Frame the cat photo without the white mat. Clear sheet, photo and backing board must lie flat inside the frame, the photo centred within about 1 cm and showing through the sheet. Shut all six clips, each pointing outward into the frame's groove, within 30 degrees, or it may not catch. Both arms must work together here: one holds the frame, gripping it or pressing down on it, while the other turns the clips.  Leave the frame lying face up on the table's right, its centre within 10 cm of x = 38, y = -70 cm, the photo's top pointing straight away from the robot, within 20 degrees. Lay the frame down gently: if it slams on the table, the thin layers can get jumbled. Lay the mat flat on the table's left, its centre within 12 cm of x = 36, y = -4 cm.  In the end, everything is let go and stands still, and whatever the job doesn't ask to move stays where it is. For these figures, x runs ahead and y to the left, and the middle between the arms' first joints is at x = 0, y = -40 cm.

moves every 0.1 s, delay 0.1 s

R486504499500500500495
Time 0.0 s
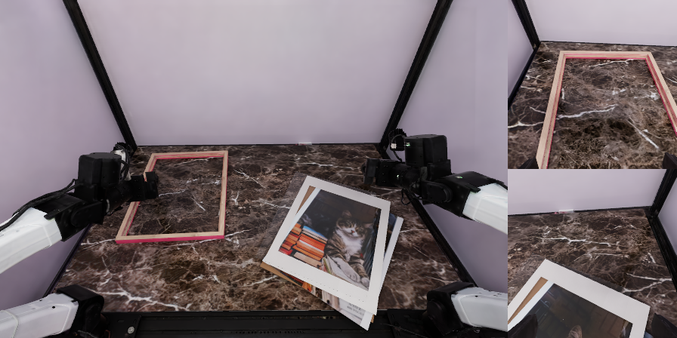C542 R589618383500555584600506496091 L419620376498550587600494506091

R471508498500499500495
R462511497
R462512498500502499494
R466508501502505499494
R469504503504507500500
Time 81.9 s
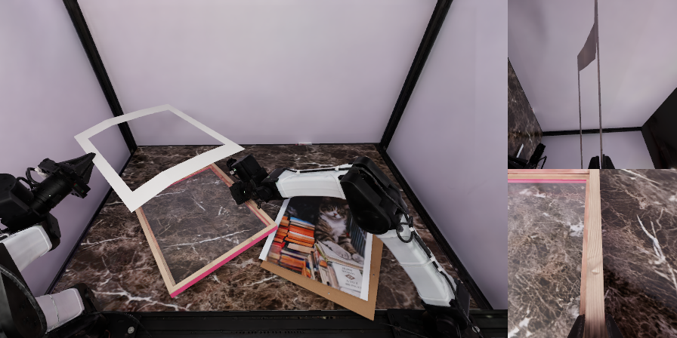C542 R488659401461570560583498556014 L396596376538487591486401492001

R534450527512498511490
R531449526513498512490
R530448527514498512490
R530447527514498512490
R528446528515497512490
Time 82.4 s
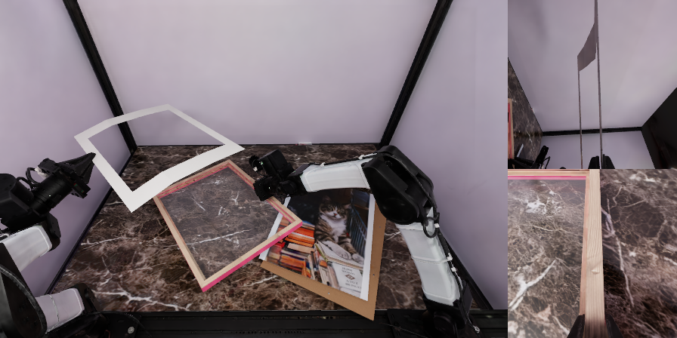C542 R506659405461572558583499556014 L396596376538487591486401492001

R529446528515497513490
R529445529516497513490
R527444528516497513490
R527443529517497513490
R528442529518497513490
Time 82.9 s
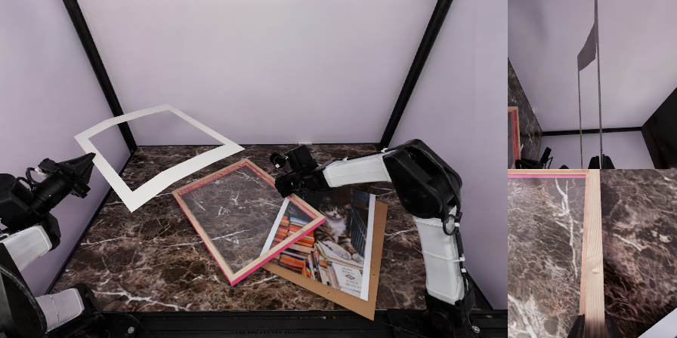C542 R524659408462573556583500556014 L396596376538487591486401492001

R526442529518496513490
R527442530518496513490
R527441531519496513490
R525441529519495514490
R525441529519495513490 L500512500498500503499
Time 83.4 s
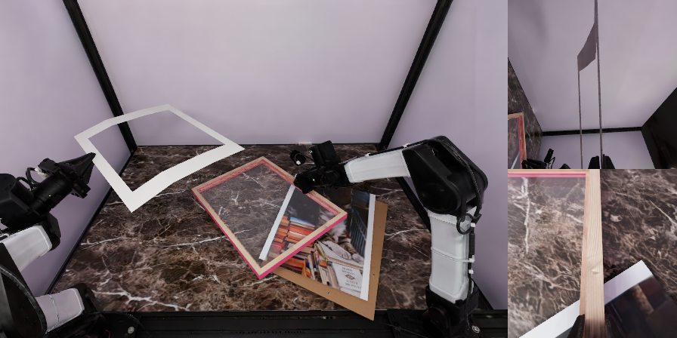C542 R542660411462574556583500556014 L396596376538487591486401492001

R525440530519494514490 L501523501496500505499
R522440529519494513490 L501532501494500506499
R524440528519494513490 L501543501492500506499
R525441527519493513490 L502551500490500506499
R524443525519493512490 L503552500489500505499
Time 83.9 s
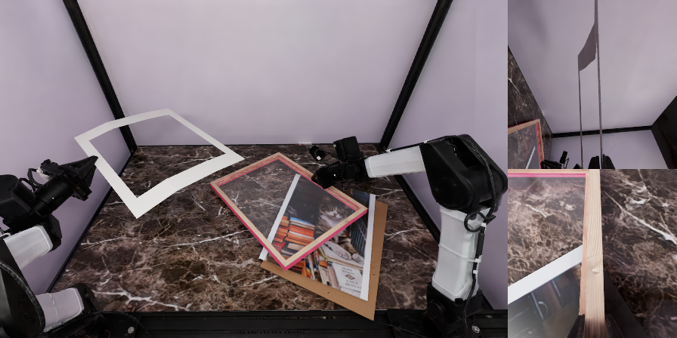C542 R558658416461573556583502555014 L395603377538492592494400494001

R512445522518493511490 L504555499488500507499
R498446518518493510490 L504558499488500508499
R486447516518493510490 L505550499489501506499
R483447516518493510490 L505553499489501506499
R484446517518494510490 L506553498489500507499
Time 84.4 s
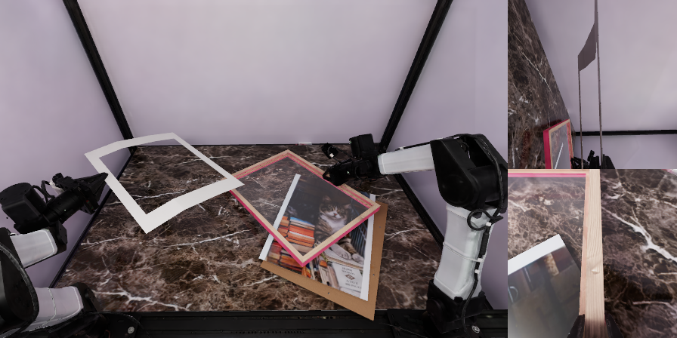C542 R565657417459572556583503556014 L395618378538504592504400503001

R485446517518495510490 L506547497490500506499
R486449517517496510490 L506551496489500507499
R488458517516497508490 L505552496490500508499
R491471516512498506490 L505546496491500506499
R495484514509500504490 L504546494491500506499
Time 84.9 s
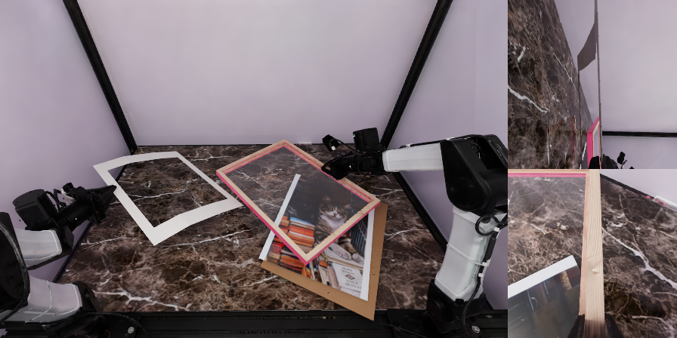C542 R562647419452563561579503561014 L396634378537518591512402514001

R498490512506501503490 L502540493493500507499
R499493510505502502490 L500541492493500508499
R500496508503501501490 L499544490493501507499
R500499505 L500531491496501506499
R501502503 L499527491497501506499
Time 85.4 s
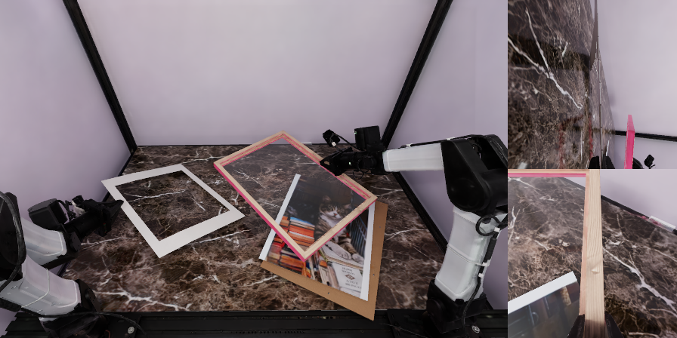C542 R561643421450558564579501561014 L396647377537528589518404523001

R501503502 L498522491498500506499
R501503502 L497523491497499505499
R501504502 L499520490497499503499
R500505501 L499518491497499503499
R500506500 L499515491498500502499
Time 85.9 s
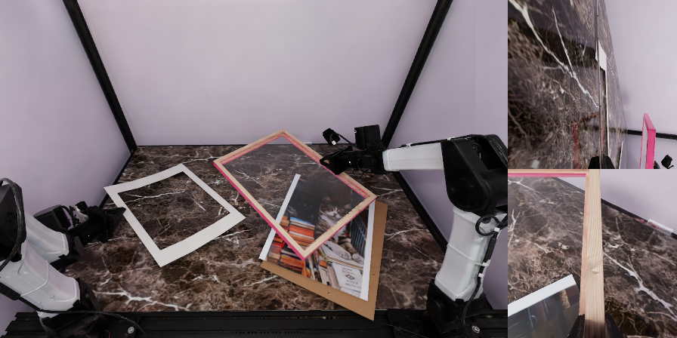C542 R561643422450558565579501561014 L395653376535532588524406524001

R501505499 L499516491497500502499
R501502499 L500516491497500502499
L501515491497500502499
L501515491497500501499
L501515491497499501499
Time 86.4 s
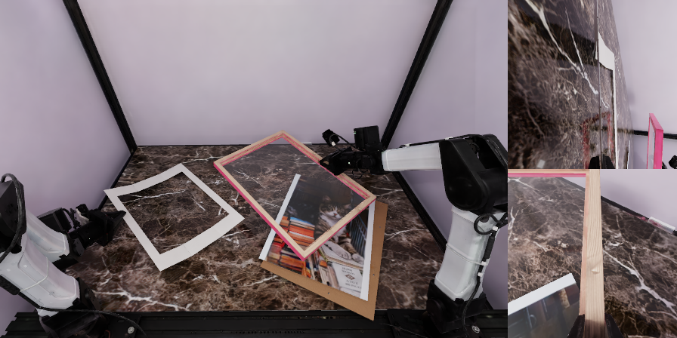C542 R561644422450558564579501561014 L394657376535534587526407526001

L501512492
L502508492
L502506493
L502506493
L502506493
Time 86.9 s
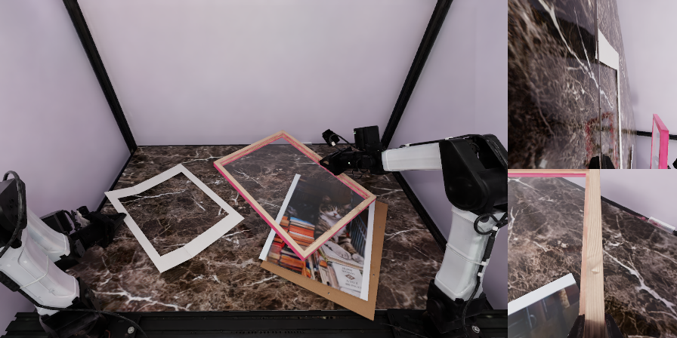C542 R561644422450558564579501561014 L394658376534535587527407527001

L502506492
L502506493
L501503496
L501501498
hold
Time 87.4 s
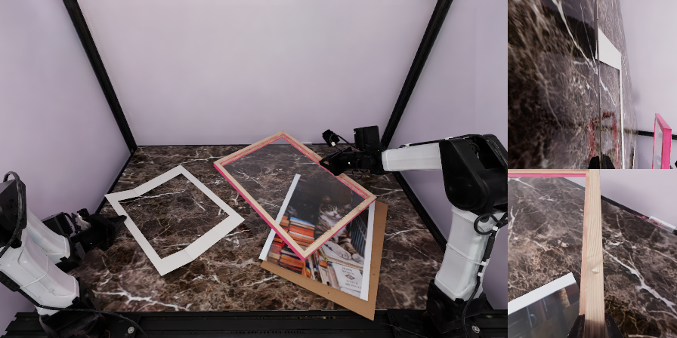C542 R561644421450558564579502561014 L394659374534536587527408528001

hold
L501499500500500499514
L501497501500500500509
L502498501498500502523
L503499502496500504514
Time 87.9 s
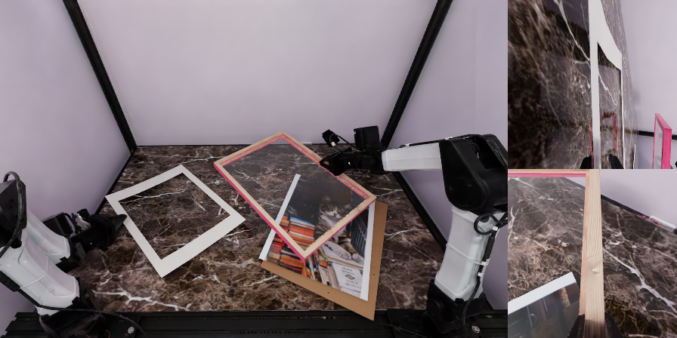C542 R561644421450559564579502561014 L394659374533537587527408528015

L503503502492501508512
L504508503488501512500
L503512504485501514500
L501515503483501516500
L500514501486500512500
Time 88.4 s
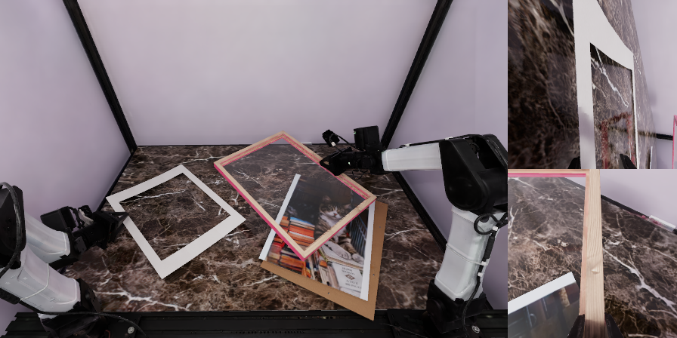C542 R561644421450559564580502561014 L395661374528549583540416537027

L499511499490500507500
L494504495494500504500
L490497493496500503500
R485500498 L488492493498501503500
R470501495 L487490494499501503500
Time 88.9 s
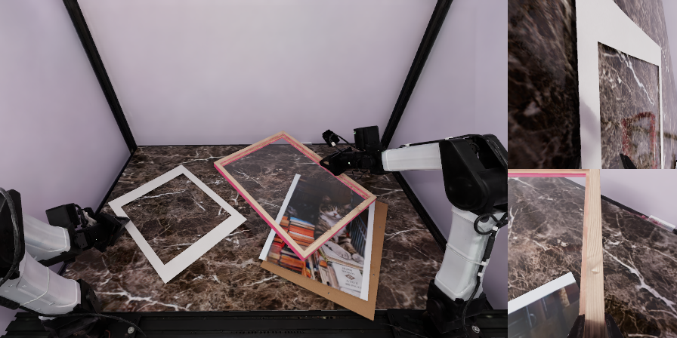C542 R561644421450559564580501560014 L393664371522559577545423546027

R461501494 L491491495499503502500
R453501493500499501490 L496486496500504500500
R455501496 L498479497501504499500
R461500501501502502490 L499473499502504498500
R460501504501503502490 L503464503501504498500
